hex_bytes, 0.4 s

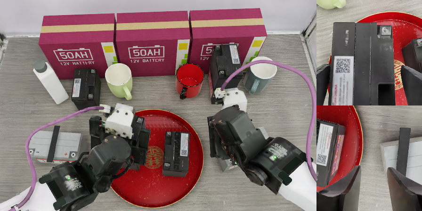R 150 698 252, -12 76 64, 99 1 17, 31. L -87 695 267, 24 47 85, 96 -1 -26, 86. Camera 858, -1 89 45, 100 1 0

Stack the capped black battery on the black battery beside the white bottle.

6BE9808B379A83687C99E8017FC7FC7FB7F27F4003
